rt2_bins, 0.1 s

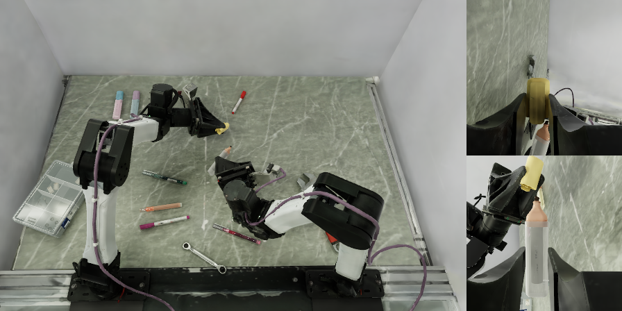R 310 14 110, 98 11 -17, -13 -34 -93, 23. L 437 23 108, 20 -95 -24, 2 -24 97, 23. Camera -180 15 950, 52 -3 -85, -2 -100 3

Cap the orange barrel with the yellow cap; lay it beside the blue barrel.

0 127 133 126 138 123 123 255 126 128 126 124 132 126 255
